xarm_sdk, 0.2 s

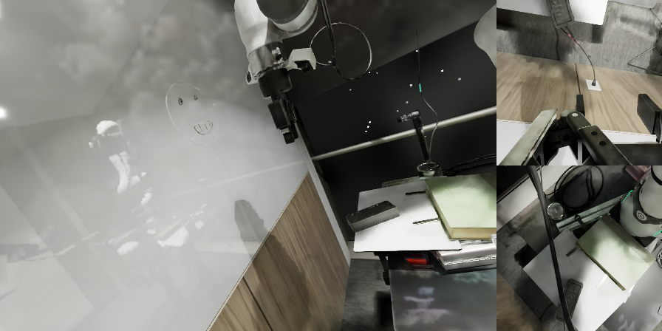R 446 126 365, 7 9 -99, -21 98 7, 56. Camera 226 604 444, 62 -76 -18, -74 -50 -44
arm.set_servo_cartesian([445.8, 125.7, 364.5, 175.8, 5.1, -168.5])
arm.set_gripper_position(541)

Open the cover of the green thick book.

arm.set_servo_cartesian([395.8, 96.9, 295.2, 176.2, -12.6, -170.6])
arm.set_gripper_position(287)
